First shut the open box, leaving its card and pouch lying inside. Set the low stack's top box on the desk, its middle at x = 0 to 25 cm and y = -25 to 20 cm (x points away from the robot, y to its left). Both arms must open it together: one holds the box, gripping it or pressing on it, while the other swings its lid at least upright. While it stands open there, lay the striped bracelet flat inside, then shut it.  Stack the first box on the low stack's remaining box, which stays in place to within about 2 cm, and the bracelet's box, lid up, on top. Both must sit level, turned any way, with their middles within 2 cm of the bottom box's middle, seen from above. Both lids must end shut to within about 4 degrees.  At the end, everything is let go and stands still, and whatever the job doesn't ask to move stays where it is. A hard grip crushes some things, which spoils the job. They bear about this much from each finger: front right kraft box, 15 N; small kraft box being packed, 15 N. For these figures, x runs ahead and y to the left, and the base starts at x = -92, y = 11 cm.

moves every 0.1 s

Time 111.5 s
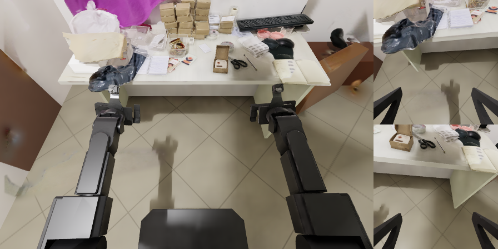C558 R575630349511553584599484498099e580606232 L437629349490554584599515502099e431606231

R492502490 L507500499499505500460 B500500498
R485505480500501501500 L517500498499510499460
R475508471499501503500 L518499497499512500460
R469510468499501504500 L521498496499513500460
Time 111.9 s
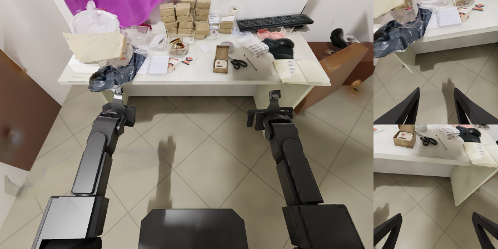C558 R570631342511553584599486496099e576607225 L442630349501556583598514489040e428606231

R471505471 L523497497500513500460
R474505471499501502500 L522496496500513500468
R474504471500501503500 L523497496499513499487
R473505471500501503500 L521496497499512500500
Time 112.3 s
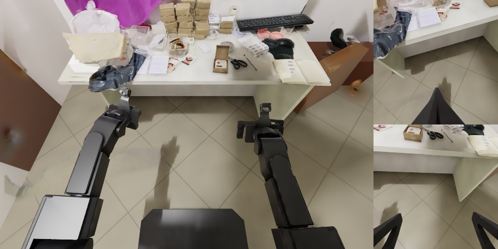C558 R560633331511554583599489494099e569608215 L450631347516558580595513472000e424604232

R473506470499501503500 L523497497499513500500
R473506471499501503500 L524497496500514500500
R475505471 L521496498500513500500
R474505471500501503500e491496476 L521497499499512499500
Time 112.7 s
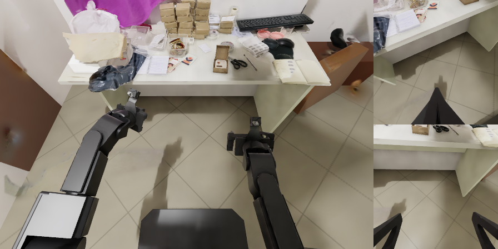C558 R551636320512555583599491492099e562608205 L458630344531559575588512454000e420602234

R474506470500502503500e494496477 L522498498499513499500
R473506471499500502500 L521501497499513500500
R473507470499500503500 L519503497498512501500
R473505470499501504500 L520503497498513500500
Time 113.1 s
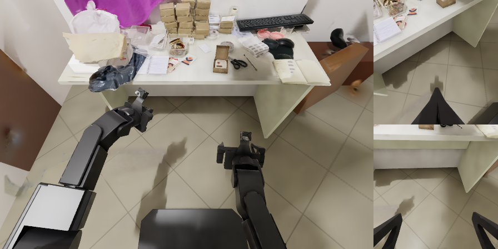C558 R541638310511555583599494490099e558606197 L467630343544560567578511439000e418601238

R474506470498502503500e494494481 L521501498498513499500
R475505471499502502500e498494483 L518503497497512500500
R471505472500499502500 L519503497498512500500
R478508469 L519503496498512500500
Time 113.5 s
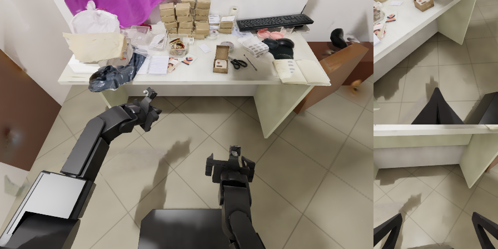C558 R532640299512555583599497488099e556604191 L475629341556561557566509425000e416599244

R485507479e503497492 L511503498498507500500e498496511
R491504491e514502505 L503503500e499498505
R488504489500498501500 L509503497499506500500
R493504490e508500501 L509503497499506500500e499497508
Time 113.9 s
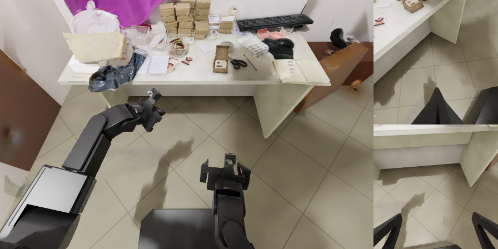C558 R528639295512555583599499486099e557603189 L478630341560561552560508421000e416598247

R494507490e511501504 L504501501e499498506
R497506495e515502508 Le499499502
R493508487499500499500 L510502497498506500500
R490506489e504501502 L510502497498506500500e500497509
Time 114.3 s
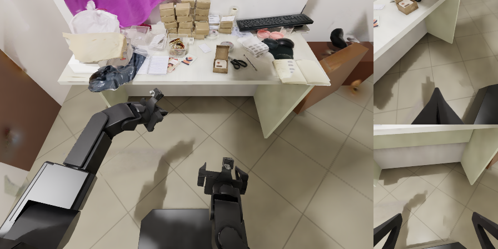C558 R526640292511555583599500486099e560604190 L480630340562561549557507418000e416597248

R492508490e508502506 L504501501e500498506
R496506495e513502510 L501502500e500499501
R494506489499500499500 L509503498499505500500
R493505491 L521502495498513500500
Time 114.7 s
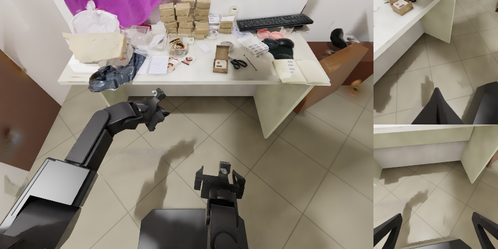C558 R523641289511555582599501486099e562604192 L483630339565562543551507414000e416596252

R493507491 L528501495498518499500
R498506494 L529500498498518499500
R499505495e505501503 L528503496497518500500
R498505495e506501504 L521503497497510500500
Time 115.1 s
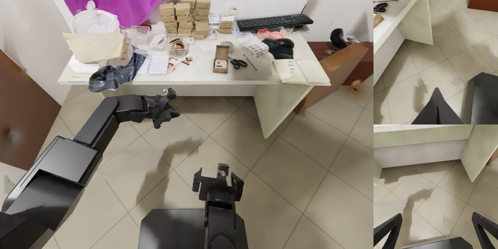C558 R522641288512556582599501485099e562604191 L492630338574563525528505404000e417591263

R497504497 L520503498498509500500
R503503500 L522502495498512499500
R504502501 L522504496498511501500
R502501501 L515499500499506500500
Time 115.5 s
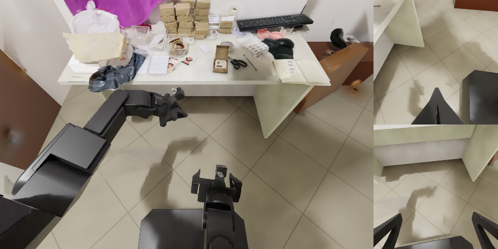C558 R521642287511557582599501486099e562604192 L498630336577562514516503401000e420589269

L512502498499506500500
L512503496498507500500
Re506501505 L513502498499506501500
Re506501506 L514499499500505499500
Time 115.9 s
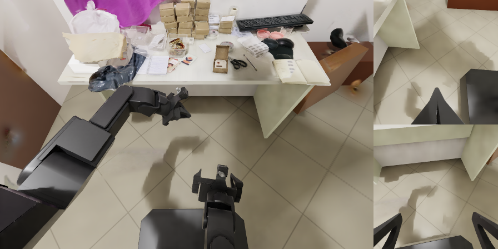C558 R522642287512557582599501485099e563604193 L502630336578562507508501400000e423587274

R498499500 L512502497499506500500
L511502497499506501500
L512501499499505501500
L510500498499503500500
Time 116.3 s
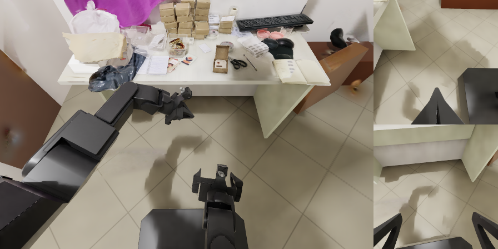C558 R522642288511556582599500486099e564605194 L505630335578562501501500400000e424585277

L507501499
L504501498
L504501498
L504501498
L504501498
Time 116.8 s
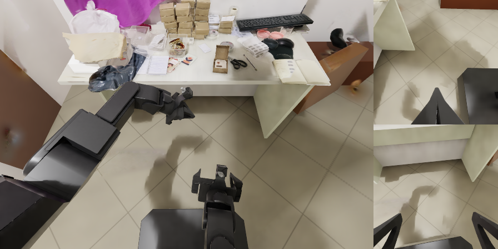C558 R521642287511556582599501486099e564605194 L505630335578562501501500400000e425585278

L504501498
L503500499
hold
hold
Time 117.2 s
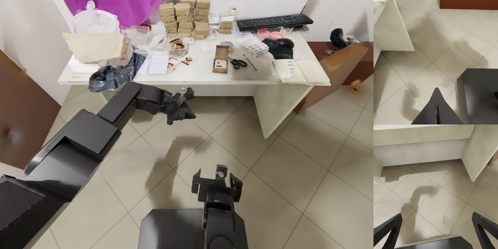C558 R521642287511556582599501486099e564605194 L506630334578562500501500400000e426585278

hold
B505499500
B510498500
B515498500
B518497500
B520497500
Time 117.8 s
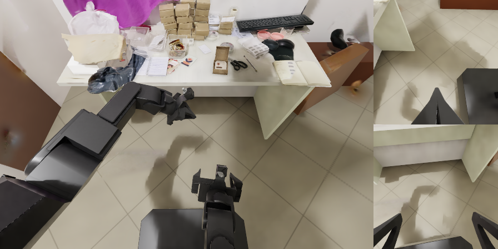C559 R521642289511556582599501487099e565605196 L506631336578562501501500400000e426586279

B520496500
B520496500
B520496500
B520496500
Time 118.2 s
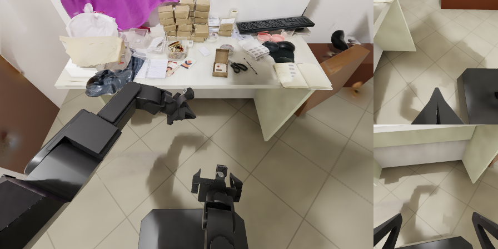C559 R518640290509556582599501488099e563603197 L502628337578562502503500400000e423583278

B520497500
B520497500
B520497500
B520496500
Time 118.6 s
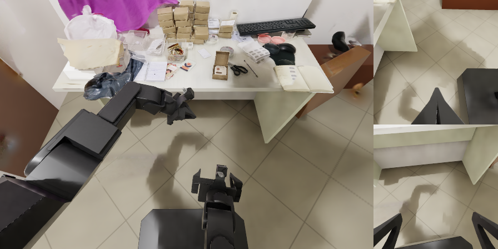C559 R523644287511556582599501487099e566606193 L508632334578562501501500400000e427587277

B520496500
B520496500
B520496500
B520496500
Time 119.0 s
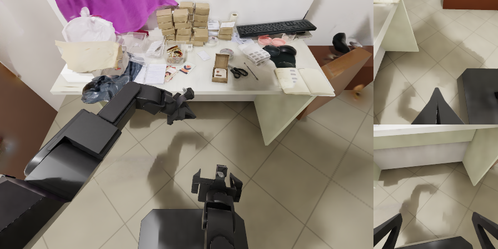C558 R524641290510556582599501487099e568604196 L509629336578562501501500400000e429584279

B520497500
B520497500
B519497500
B519496500
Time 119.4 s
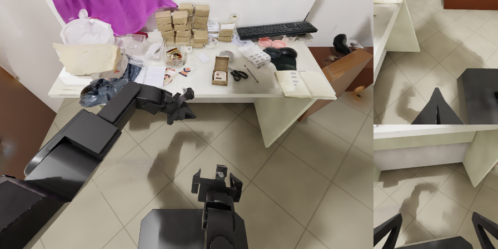C559 R525640289512556582599501486099e567602195 L510628336578562500500500400000e429583280

B519496500
B520496500
B520496500
B520496500
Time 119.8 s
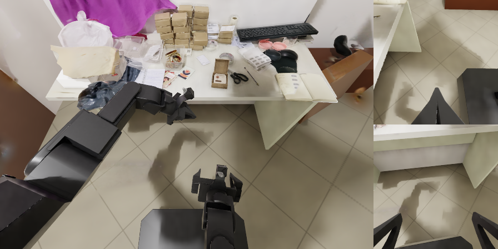C559 R522643289511556582599501486099e564605195 L507631336578562500501500400000e426586279

B520497500
B520497500
B520497500
B520496500
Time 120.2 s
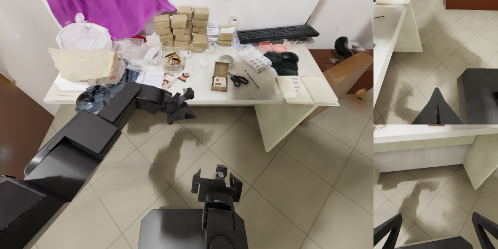C558 R526643292511556582599501486099e568606198 L511632339578562500500500400000e430586282

B520496500
B520496500
B520496500
B520496500
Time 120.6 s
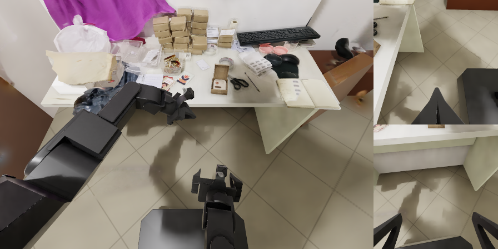C559 R521641286511556582599501486099e564604193 L506629333578562500501500400000e426584276

B520496500
B520497500
B520497500
B520497500
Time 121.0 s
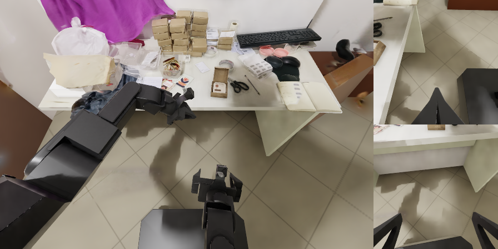C559 R523642288510556582599501487099e567605195 L507630335578562501502500400000e427585277

B520496500
B520496500
B520496500
B520496500
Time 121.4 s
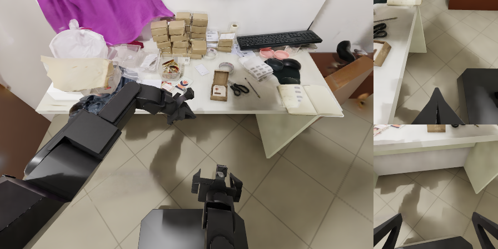C558 R522643290511556582599501487099e565605197 L506631337578562501501500400000e426586280

B520496500
B520497500
B520497500
B520497500
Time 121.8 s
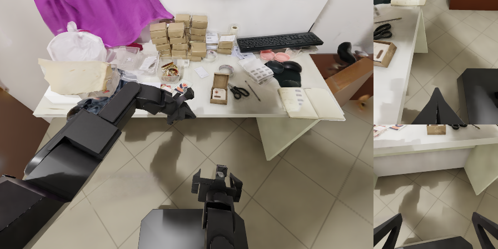C559 R524641286511556582599501487099e567604193 L509629333578562501501500400000e428584276

B520496500
B520496500
B520496500
B520496500
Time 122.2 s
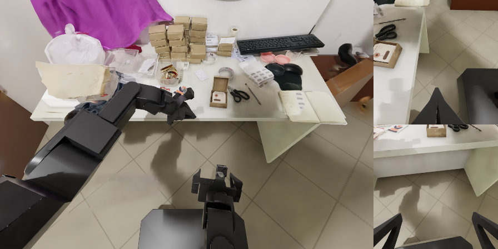C559 R522642289512556582599501485099e564605195 L507630336578562500500500400000e426585280

B520496500
B520496500
B519497500
B519497500
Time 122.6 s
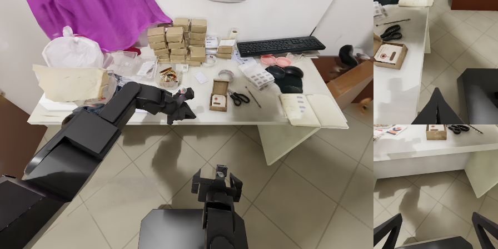C558 R522640291510556582599501487099e566603197 L507629337578562501501500400000e427584280

B519497500
B520496500
B520496500
B520496500
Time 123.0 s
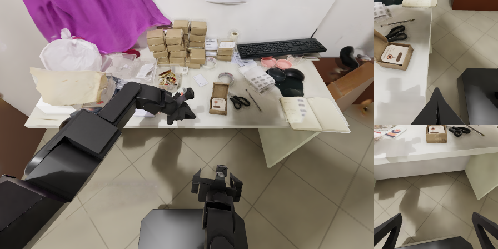C560 R522645285511556582599501487099e565608192 L506633332578562501501500400000e426588275

B520496500
B520496500
B520497500
B520497500
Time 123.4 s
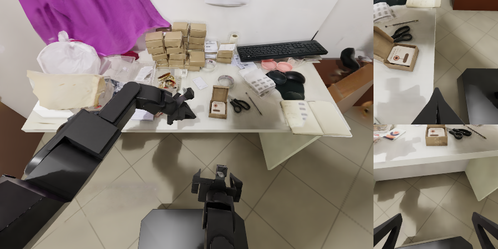C558 R525641292510556582599501487099e568603199 L509629339578562501502500400000e429584281

B520497500
B520496500
B520496500
B520496500
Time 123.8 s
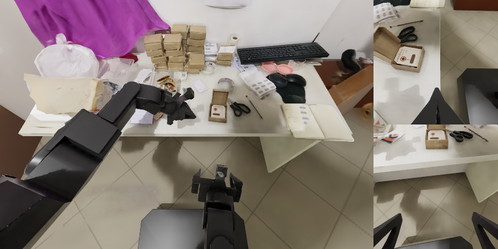C559 R525642293511556582599501487099e569605199 L510630340578562501501500400000e430585282

B520496500
B520496500
B520496500
B520497500
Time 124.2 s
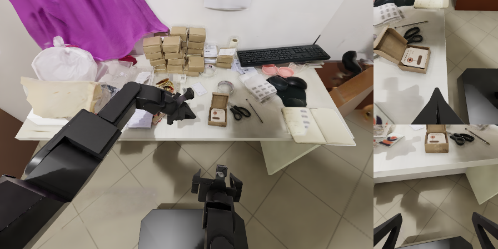C559 R524642288510556582599501487099e568605195 L508630335578562501502500400000e428585277

B520497500
B520497500
B520496500
B520496500
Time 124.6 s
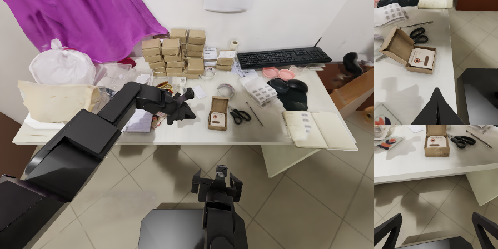C559 R522643287510556582599501487099e565606193 L506632333578562501501500400000e426587276

B520496500
B520496500
B520496500
B520497500
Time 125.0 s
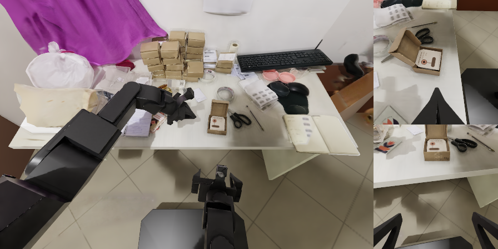C559 R519643284511556582599501487099e562606190 L503631331578562501501500400000e423586273

B519497500
B519497500
B519496500
B520496500
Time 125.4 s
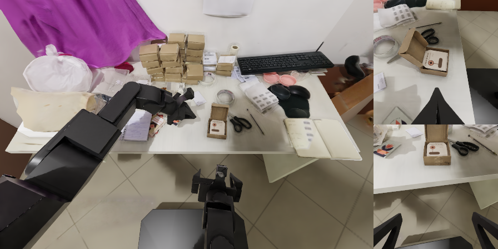C559 R521643290511556582599501487099e564606196 L506631337578562501501500400000e425586280

B520496500
B520496500
B520496500
B520497500
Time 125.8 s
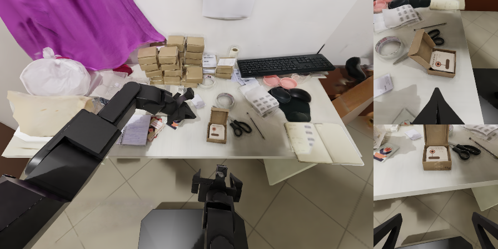C559 R520640288510556582599501487099e564602195 L505628335578562501501500400000e425583277

B520497500
B520497500
B520496500
B520496500
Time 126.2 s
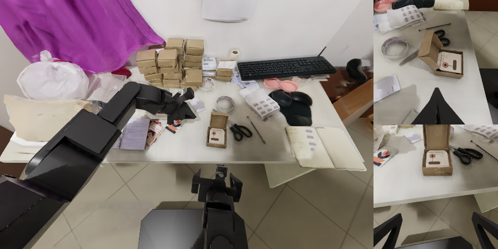C559 R521641288511556582599501486099e563604195 L505629335578562500501500400000e425584278

B520496500
B520496500
B520496500
B520496500
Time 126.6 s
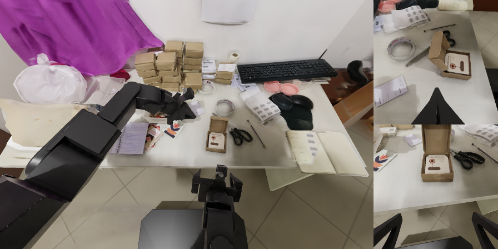C558 R522641289510556582599501487099e565603196 L507629336578562501501500400000e426584278

B520497500
B520497500
B520497500
B520496500
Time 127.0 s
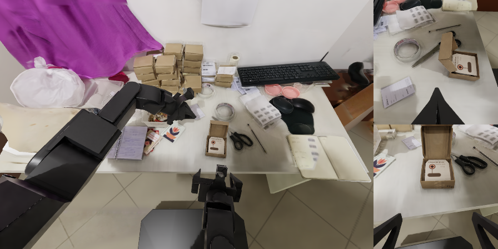C560 R522643287511556582599501486099e565606193 L507631334578562500501500400000e426586277

B520496500
B520496500
B520496500
B520496500
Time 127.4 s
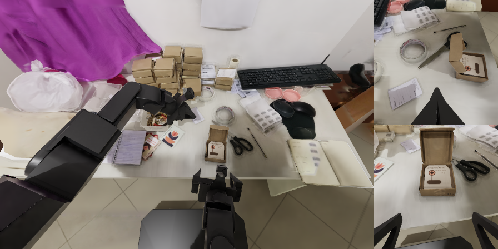C559 R523640289511556582599501486099e565603195 L507629336578562500501500400000e427584279

B515497500
B510498500
B505499500
hold
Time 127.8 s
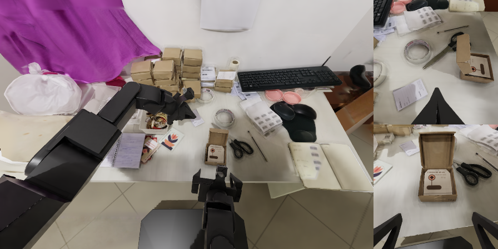C559 R523640288510556582599501487099e566603195 L507628335578562501502500400000e427583277

hold
hold
R502510506500499500500 L508511496
R504519512 L516521492
R507523517500499499500 L523526488
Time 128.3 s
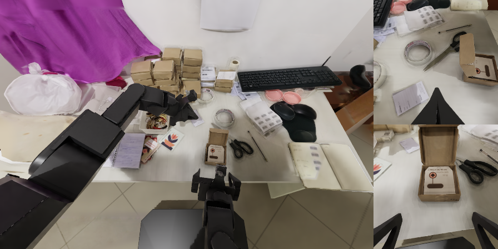C559 R522644290508557582599502488099e567603197 L510631335579562503502502400000e429584278

R508520518 L523523489
R506516515 L518522489
R505513512 L513519492
R503511510499499499500 L510516493
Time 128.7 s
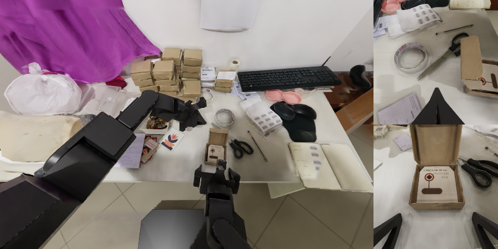C559 R524650296508557582599502489099e567605202 L517637334579562502501502400000e434585279

R503509509 L508514493
R503506509 L508510494
R504504509 L508507495
R503503509 L508506495
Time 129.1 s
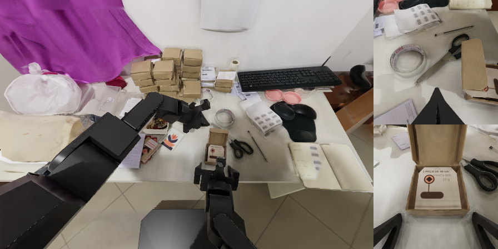C559 R524651298508557582599501490099e567605205 L520638333579561502501501400000e437585279

R502503509 L508506496
R502503508 L507506496
R502502507 L505506497
R501502504e503501507 L503505497
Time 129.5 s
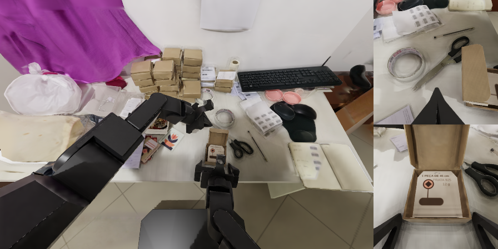C559 R525652300508557582599502489099e567606207 L523639333579561502501501400000e439586279

R501501503 L500505498
R500501502 L500504498
R498501501 L500504498
R498501501 L500504498
